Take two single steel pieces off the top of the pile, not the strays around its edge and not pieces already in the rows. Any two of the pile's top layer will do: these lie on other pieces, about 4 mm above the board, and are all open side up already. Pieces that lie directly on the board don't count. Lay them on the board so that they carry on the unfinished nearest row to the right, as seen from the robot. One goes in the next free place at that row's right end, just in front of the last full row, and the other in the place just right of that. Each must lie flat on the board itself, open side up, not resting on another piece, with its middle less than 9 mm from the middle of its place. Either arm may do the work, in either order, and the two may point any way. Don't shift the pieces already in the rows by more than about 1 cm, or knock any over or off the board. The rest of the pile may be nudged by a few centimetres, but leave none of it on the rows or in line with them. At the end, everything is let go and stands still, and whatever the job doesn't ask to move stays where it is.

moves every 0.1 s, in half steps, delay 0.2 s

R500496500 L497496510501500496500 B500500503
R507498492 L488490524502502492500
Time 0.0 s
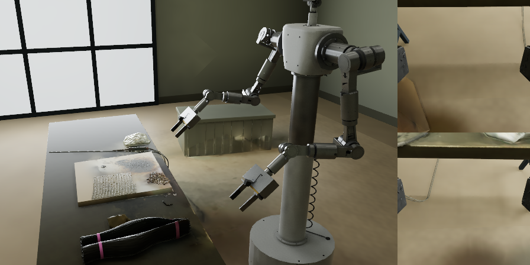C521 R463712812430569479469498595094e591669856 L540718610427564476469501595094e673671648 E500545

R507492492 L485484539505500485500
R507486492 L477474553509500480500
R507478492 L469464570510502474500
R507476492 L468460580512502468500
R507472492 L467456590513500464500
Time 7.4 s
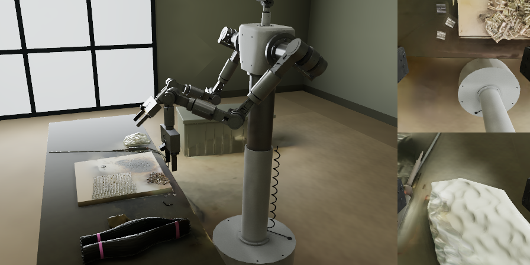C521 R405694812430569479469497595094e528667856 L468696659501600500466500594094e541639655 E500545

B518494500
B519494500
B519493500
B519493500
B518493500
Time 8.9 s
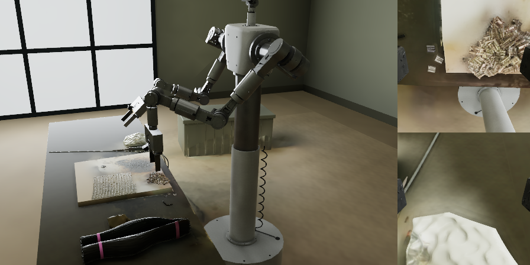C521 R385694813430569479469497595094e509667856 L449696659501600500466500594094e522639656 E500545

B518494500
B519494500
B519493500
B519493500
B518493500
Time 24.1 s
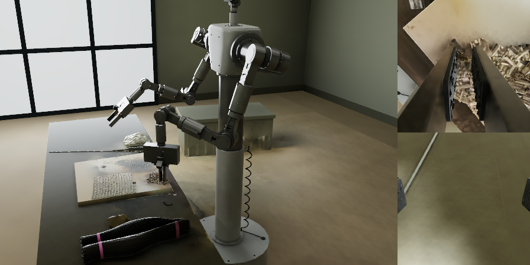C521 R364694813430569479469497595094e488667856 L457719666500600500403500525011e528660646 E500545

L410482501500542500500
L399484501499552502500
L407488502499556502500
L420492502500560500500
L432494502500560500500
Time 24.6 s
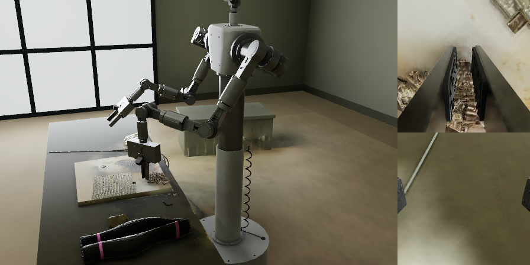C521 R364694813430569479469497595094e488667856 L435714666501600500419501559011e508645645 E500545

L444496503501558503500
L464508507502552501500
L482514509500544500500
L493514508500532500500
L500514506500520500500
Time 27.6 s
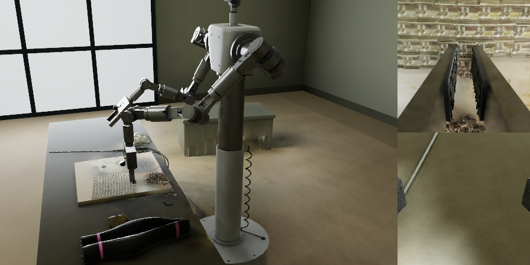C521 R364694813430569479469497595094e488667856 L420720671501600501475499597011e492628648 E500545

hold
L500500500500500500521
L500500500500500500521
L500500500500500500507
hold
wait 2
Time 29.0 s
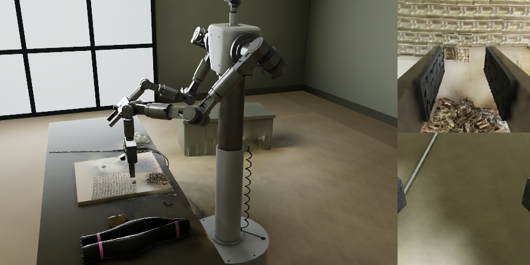C521 R364694813430569479469497595094e488667856 L420713671500600501475499597032e493629645 E500545

L525474495
L518484497
L511494497
L506498500
hold
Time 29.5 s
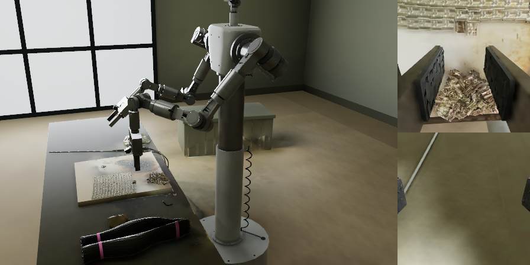C521 R364694813430569479469497595094e488667856 L427704670500600500475499597032e497632638 E500545

hold
hold
hold
hold
hold
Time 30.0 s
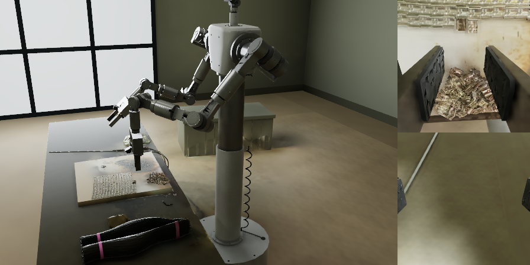C521 R364694813430569479469497595094e488667856 L428704670500600500475500597032e498632638 E500545

hold
hold
hold
hold
hold
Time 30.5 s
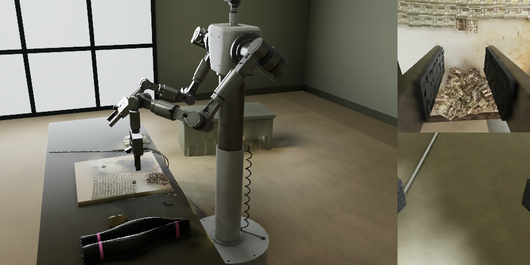C521 R364694813430569479469497595094e488667856 L428704670500600500475500597032e498632638 E500545

hold
hold
hold
hold
hold
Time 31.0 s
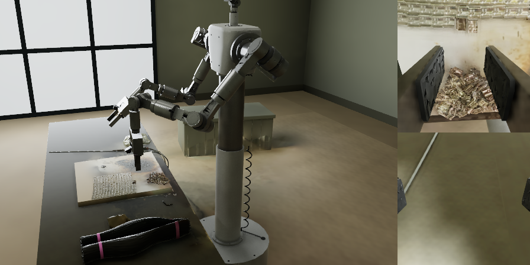C521 R364694813430569479469497595094e488667856 L428704670500600500475500597032e498632638 E500545

done
